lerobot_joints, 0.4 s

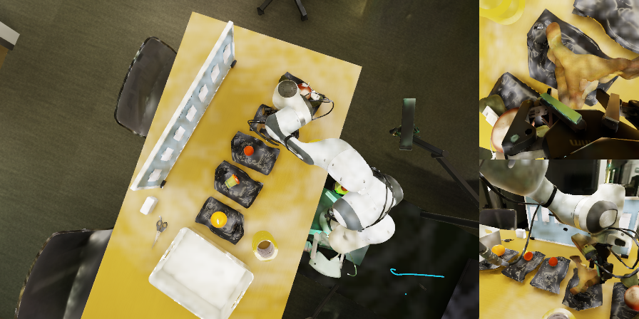R joints -32 14 0 -109 -1 122 25, 511 -320 88, -3 2 -100, 84 55 -2, 88. Camera 529 31 1432, 3 -6 -100, -89 -46 0
{"j1.pos": -31.6, "j2.pos": 13.8, "j3.pos": -0.4, "j4.pos": -109.0, "j5.pos": -0.9, "j6.pos": 121.7, "j7.pos": 25.3, "grip.pos": 100}

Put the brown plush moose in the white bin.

{"j1.pos": -31.9, "j2.pos": 14.2, "j3.pos": -0.3, "j4.pos": -111.5, "j5.pos": -0.8, "j6.pos": 126.0, "j7.pos": 23.7, "grip.pos": 54}
